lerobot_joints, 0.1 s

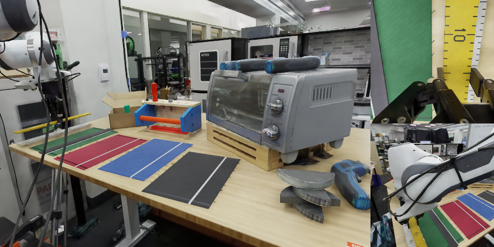R joints 46 53 5 -61 -7 114 52, 509 578 72, 1 -2 -100, 2 100 -2, 36. Camera -16 -410 305, 81 52 -28, 53 -85 -5
{"j1.pos": 45.7, "j2.pos": 53.3, "j3.pos": 5.5, "j4.pos": -61.3, "j5.pos": -6.8, "j6.pos": 114.1, "j7.pos": 51.6, "grip.pos": 42}

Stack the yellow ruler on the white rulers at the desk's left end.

{"j1.pos": 46.4, "j2.pos": 61.8, "j3.pos": 5.8, "j4.pos": -47.7, "j5.pos": -6.1, "j6.pos": 109.5, "j7.pos": 51.6, "grip.pos": 0}
